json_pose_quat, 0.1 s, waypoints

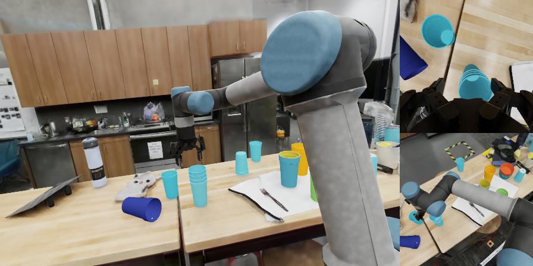R 529 314 189, 1 0 -100, 17 -98 1, 85. Camera -211 438 495, 94 -23 -24, -26 -96 -10
{"arm": {"position": [0.529, 0.314, 0.189], "rotation": [0.002, 0.996, 0.087, 0.003], "gripper": 0.085}}

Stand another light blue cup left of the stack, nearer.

{"arm": {"position": [0.502, 0.290, 0.185], "rotation": [0.003, 0.996, 0.088, 0.000]}}
